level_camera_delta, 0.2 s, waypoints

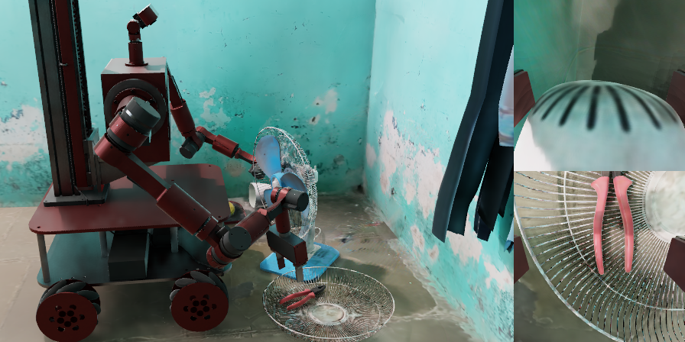R 110 932 1594, 15 98 11, 56 0 -83, 92. L 109 989 2416, 22 78 58, 22 54 -81, 87. Camera 1051, 0 34 94, 100 0 0

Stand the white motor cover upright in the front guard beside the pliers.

R498503500500500500501 L500500500500500500459
